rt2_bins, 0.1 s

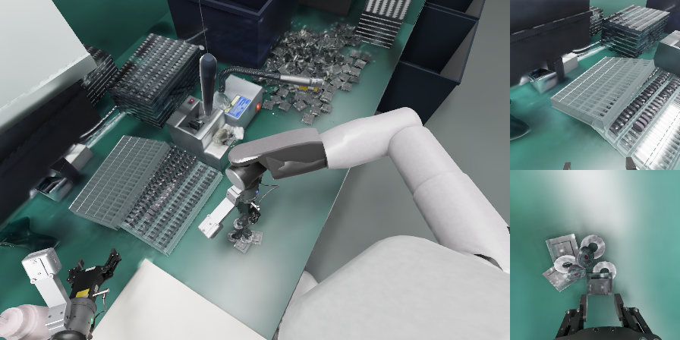R 385 -64 48, -1 2 -100, 99 14 -1, 34. L 462 305 153, 77 -26 -59, -30 -95 3, 70. Camera 123 88 879, 39 -27 -88, -57 -82 0

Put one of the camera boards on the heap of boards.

0 129 128 123 128 127 127 132 128 128 128 128 128 128 0
